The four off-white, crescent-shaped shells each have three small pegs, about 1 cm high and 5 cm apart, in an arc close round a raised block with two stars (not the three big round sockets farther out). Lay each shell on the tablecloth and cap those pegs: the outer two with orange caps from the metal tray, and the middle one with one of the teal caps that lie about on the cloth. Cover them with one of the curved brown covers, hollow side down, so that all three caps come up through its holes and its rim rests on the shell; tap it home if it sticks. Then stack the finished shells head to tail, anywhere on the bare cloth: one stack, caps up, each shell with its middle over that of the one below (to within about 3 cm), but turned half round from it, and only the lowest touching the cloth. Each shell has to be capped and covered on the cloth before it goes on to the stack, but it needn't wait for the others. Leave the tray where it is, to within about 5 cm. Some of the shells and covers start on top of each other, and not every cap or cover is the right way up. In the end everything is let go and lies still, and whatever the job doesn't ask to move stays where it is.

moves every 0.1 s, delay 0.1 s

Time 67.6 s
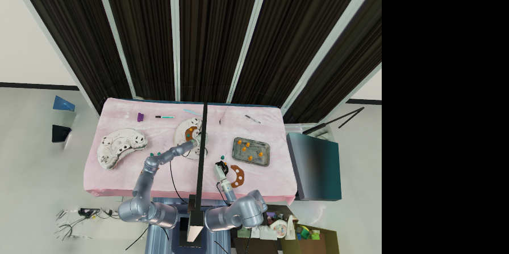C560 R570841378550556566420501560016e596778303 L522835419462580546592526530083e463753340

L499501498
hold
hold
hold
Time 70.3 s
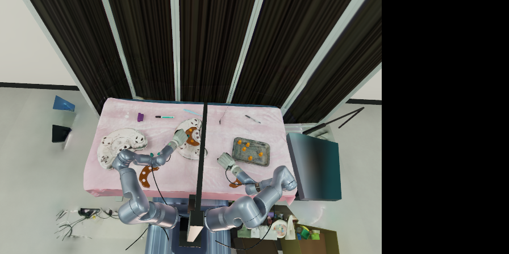C560 R570833378509599512418500558032e618736321 L488821411471591531574501567097e432738341

R503498502486498507500 L462497491500487493500
R502499503487498508500 L463497491500488493500
R503501503487497507500 L463497491500488492500
R504502501487497507500 L463497491500487492500
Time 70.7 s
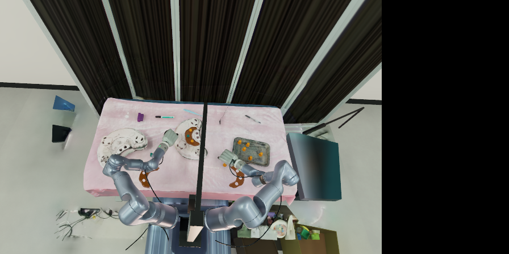C560 R569833378492599490418499558032e617729324 L473819408477594526561493579096e422739335

R504501502487497507500 L463497490499487492500
R503507501489496506500 L463497490499487492500
R501512501491496505500 L463497490500488493500
R499510499495497503500 L464498490500488493500
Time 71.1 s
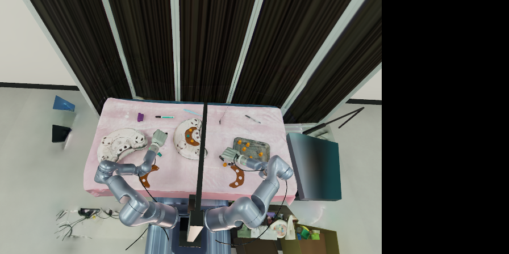C560 R571834379480594471418500557032e611728330 L459817405484596523545487588096e413739327

R499504500 L464498490499488492500e486494485
R498501499 L464497490499487492500e487492486
L463497490500488493500
L464498489500488492500
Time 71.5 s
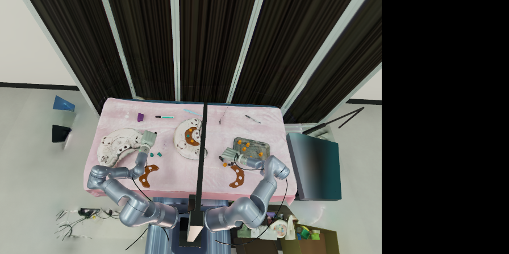C560 R570836379479593469416500555033e609731331 L445815402492598520527482595096e407738320

L463498489499488493500
L465498489499487492500
L465498489499487492500
L465498489499488492500
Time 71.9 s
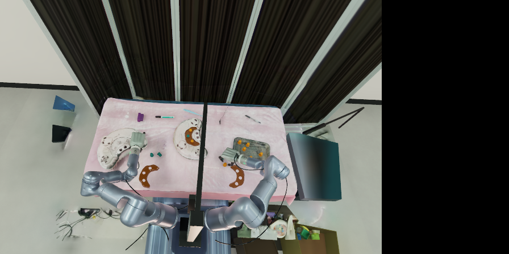C560 R570836379479593469416500555033e609731331 L431814399500598520508480598096e402736313

L464497489500488492500
L465498489499488492500
L465499489499487492500
L479500493499492496500
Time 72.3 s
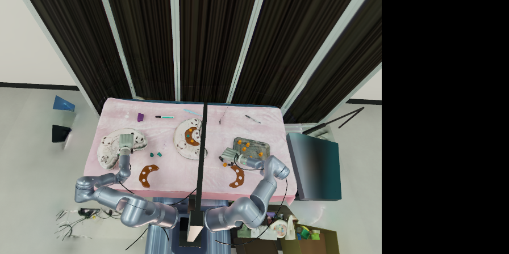C560 R570836379479593469416500555033e609731331 L417812396508598520489481597096e399733306

L481500492499494496500
L480499493500493495500
L476500492499492496500
L487501495499495497500e499492500
